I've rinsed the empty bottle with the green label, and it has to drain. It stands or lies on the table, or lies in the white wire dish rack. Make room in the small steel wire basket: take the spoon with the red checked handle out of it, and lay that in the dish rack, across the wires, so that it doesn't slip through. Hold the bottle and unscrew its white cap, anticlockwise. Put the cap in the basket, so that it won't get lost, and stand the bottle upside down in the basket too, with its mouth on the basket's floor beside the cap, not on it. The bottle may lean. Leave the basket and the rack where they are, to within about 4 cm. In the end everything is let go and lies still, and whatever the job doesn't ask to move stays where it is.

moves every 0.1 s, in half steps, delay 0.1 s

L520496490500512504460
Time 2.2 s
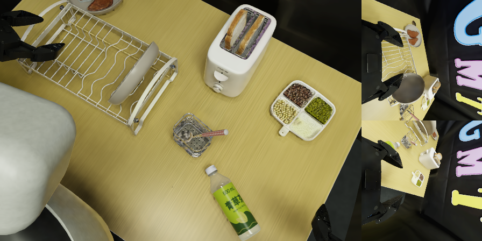C570 R589677265518559579598497480092e504671202 L426678374561557555565503424092e367669271

L539494479502522508460
L555490471504532510463
L562490467503536512480
L563488468504536514494
L564488467504538514500
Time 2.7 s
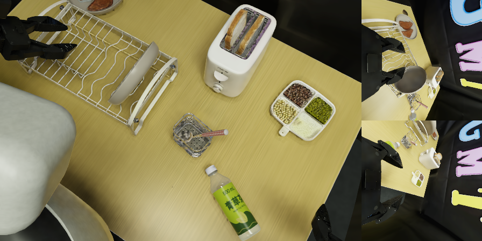C570 R589677265518559579598497480092e504671202 L438676367568563539543509410051e360665282

L564488467503538512500
L564490470503538512500
L563490468504536514500
L563490468504536514500
L563488468504538514500
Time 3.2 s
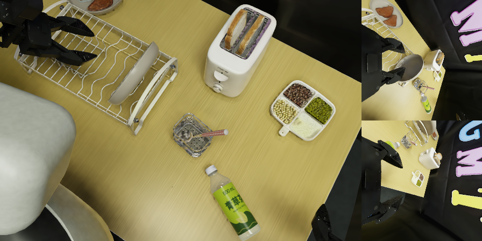C570 R589677265518559579598497480092e504671202 L454673358570570517510514402051e356658303

L562490471504538514500
L560490472504536514500
L561490469504536514500
L561490469503536512500
L561490469503536512500
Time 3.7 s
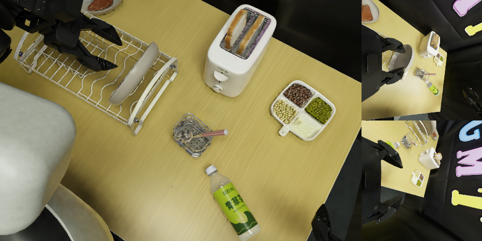C570 R589677265518559579598497480092e504671202 L470671349563577497476516404051e363650324

L559498471502528508500
L559506471500522504500e557496531
L557518463496514500500
L559522462493508497500
L553528460492504495500
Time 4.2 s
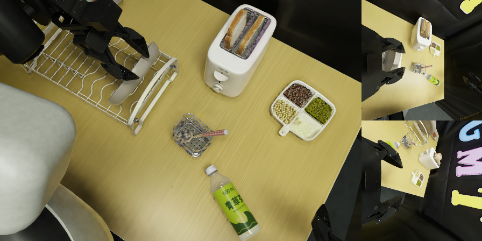C570 R589677265518559579598497480092e504671202 L484673341560579485460514409051e375649331

L551530461493500493500
L549538461489496490500
L547542457487494490500
L546542460488492491500
L546540460489492490500
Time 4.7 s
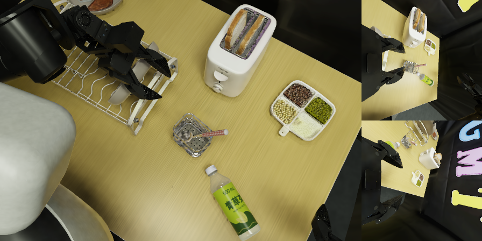C570 R589677265518559579598497480092e504671202 L497681333567572482465510407051e383658323

L545542458488492488500
L542544458487492490500
L544542461487492490500
L542540462488492491500
L525528475492494495500
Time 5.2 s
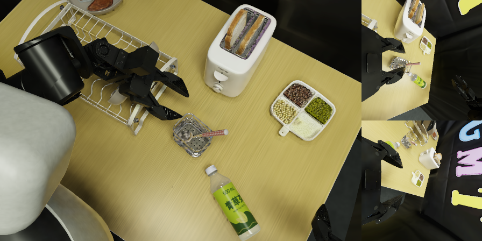C570 R589677265518559579598497480092e504671202 L508691324575564481472505404051e387667310

L521522477492496495500
L525522480493494493500
L523524476492496495500
L516520481493496497500
L515514486495498496500
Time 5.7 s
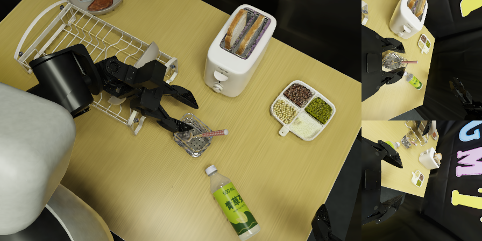C570 R589677265518559579598497480092e504671202 L514695319579559482476501403051e389670301

L510514487
L509512492497498499500
L509510492496496498500
L508510490
L506510491e496498505
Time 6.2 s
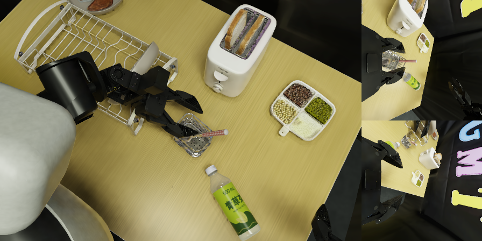C570 R589677265518559579598497480092e504671202 L516698317580557481478499403051e390671298

L509508492499498498500e496498509
L505506497
L502504496
hold
hold
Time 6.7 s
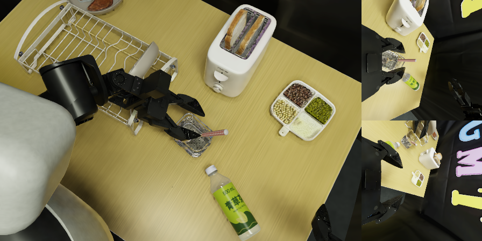C570 R589677265518559579598497480092e504671202 L517699316581556482479499402051e391671298

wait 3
L514512496
L529522494499502498500
L539528490
L543532490
L542528488e529496513
L538526489e526494519
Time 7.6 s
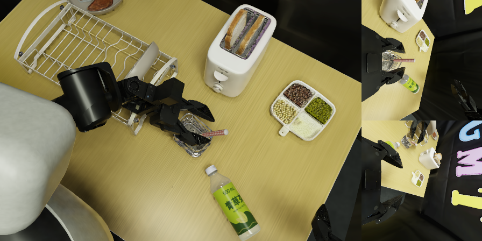C570 R589677265518559579598497480092e504671202 L526706313581555481478498402051e395672298

L521514499
L506506499
L503496501500502500460
L501496502500502500460
L501498502500500500460
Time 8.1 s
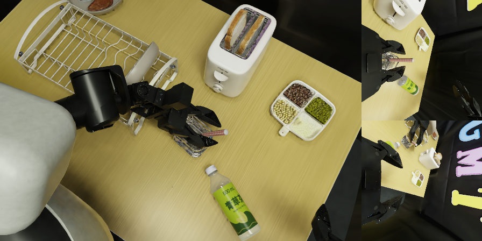C570 R589677265518559579598497480092e504671202 L529707313581556480477499403023e397671300

L498500501500500500477
L498500501500500500487
L500500500500500500487
L500500500500500500487
L504466500
L508432498
L519390500
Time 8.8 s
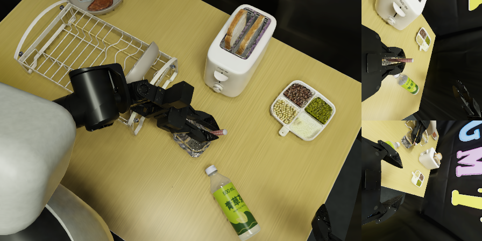C570 R589677265518559579598497480092e504671202 L529703313580557480478498403014e400670302

L521376499
L521382499
L520394497e544476541
L513438499e525482529
L508472505
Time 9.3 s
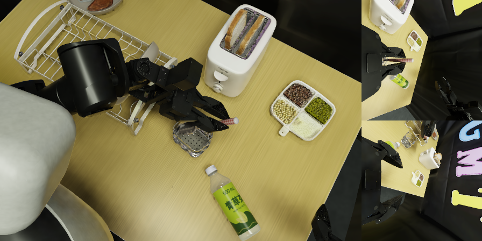C570 R589677265518559579598497480092e504671202 L532679312581556480477498403014e407667309

hold
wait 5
L486478516510506496490
L469460531519514493490
L457446548527518490490
L450444552531520490490
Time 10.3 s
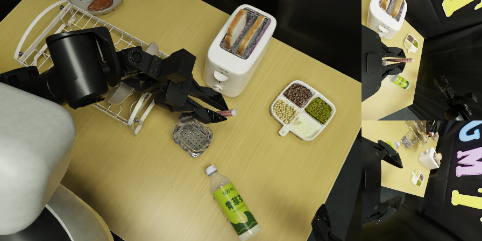C570 R589677265518559579598497480092e504671202 L527672317581554479469510405014e402663316

L446438554533522489490
L445440555531522490490
L446440557531520490490
L447440559531520490490
L446438557531520490490
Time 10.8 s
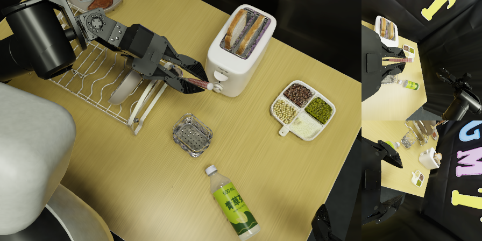C570 R589677265518559579598497480092e504671202 L514657328582552477453538421014e385653330

L445438560532520492490
L446452557529516494490
L448464557524512497490
L465482538513508499490
L462498537511502503490
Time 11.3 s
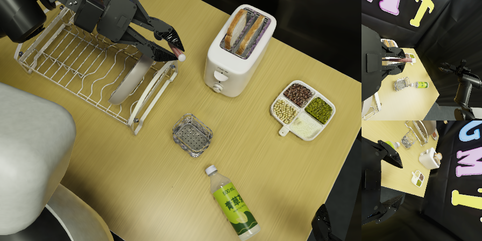C570 R589677265518559579598497480092e504671202 L502645340581553476445557439014e372643335

L451508539511502507490
L445526543507498512490
L445536541502494515490
L447548532499492517490
L451552530499490517490
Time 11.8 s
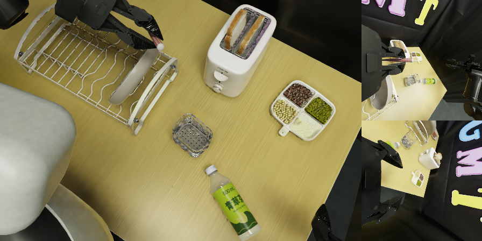C570 R589677265518559579598497480092e504671202 L490651348576562481440555441014e363638334

L451556528498490520490
L453554527496490521490
L455554526495490519490e483496492
L453556527497488518490e482498490
L453556527497488518490
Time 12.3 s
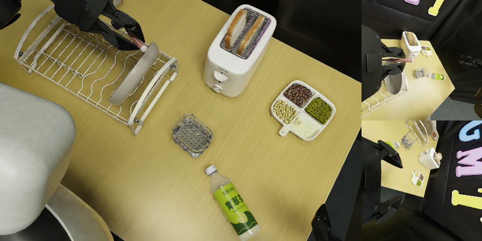C570 R589677265518559579598497480092e504671202 L478665355566573486438543435014e358635333

L452554525497490518490
L452556525495490519490
L452556525495490519490
L452556525497490518490
L452556525497488518490
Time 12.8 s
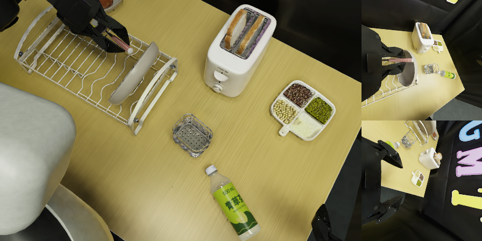C570 R589677265518559579598497480092e504671202 L467677361555583489438532428014e355633332

L452558525495488519490
L452556525495490519490
L452554525495490519490
L453552527498488520490
L453554527498488520490
